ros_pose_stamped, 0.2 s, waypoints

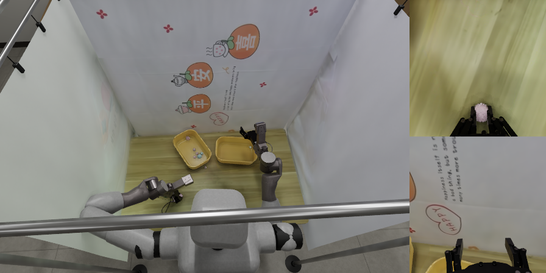R 573 -222 250, 95 17 -28, 17 -99 -3, 70. L 294 173 15, 13 -32 -94, -92 -38 0, 15. Camera -115 32 1295, 53 -1 -85, -5 -100 -2
right_pose: {position: {x: 0.5726, y: -0.2215, z: 0.2498}, orientation: {x: -0.797, y: -0.059, z: -0.598, w: 0.062}}
right_gripper: {position: 0.0702}
left_pose: {position: {x: 0.2937, y: 0.1729, z: 0.0149}, orientation: {x: 0.819, y: -0.546, z: 0.143, w: 0.098}}
left_gripper: {position: 0.0154}

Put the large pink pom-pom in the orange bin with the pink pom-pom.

left_pose: {position: {x: 0.2953, y: 0.1724, z: 0.0302}, orientation: {x: 0.820, y: -0.546, z: 0.145, w: 0.097}}
left_gripper: {position: 0.0047}
